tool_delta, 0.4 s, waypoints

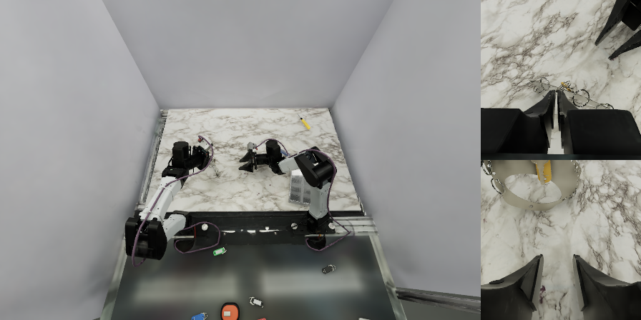R 7 890 484, -98 19 4, 4 2 100, 38. L -148 798 466, 57 47 67, 76 1 -65, 2. Camera 952, 0 87 50, 100 0 0

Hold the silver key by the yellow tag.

R499500500500500501499 L493509525500500498498
